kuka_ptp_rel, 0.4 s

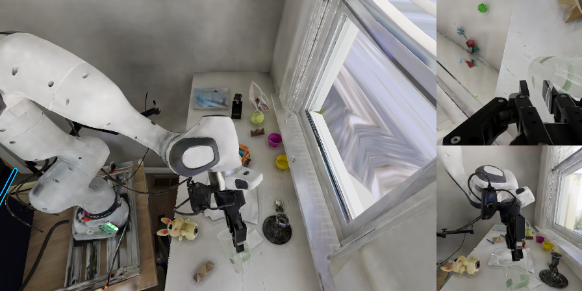R joints -36 -13 9 -139 -53 133 11, 410 -336 111, -3 -68 -74, 1 74 -68, 23. Camera 311 -471 720, 19 60 -77, 95 -31 0

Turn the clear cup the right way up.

PTP_REL {A1 0.12, A2 5.76, A3 -6.72, A4 8.63, A5 18.95, A6 -2.00, A7 -20.86}
